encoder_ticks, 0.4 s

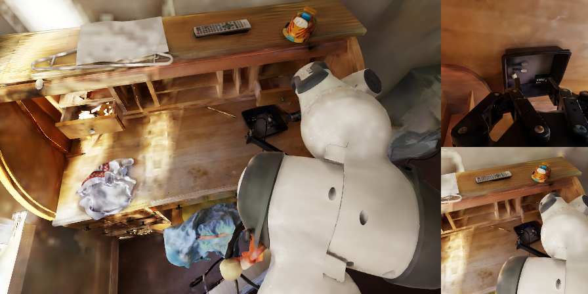R joints -31 26 -25 -106 46 134 -71, 520 451 352, -4 41 -91, -97 19 13, 40. Camera 3 179 1026, 26 42 -87, 85 -53 0
1690,2339,1759,847,2576,3576,1235,40

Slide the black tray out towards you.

1603,2435,1828,934,2729,3579,1120,40
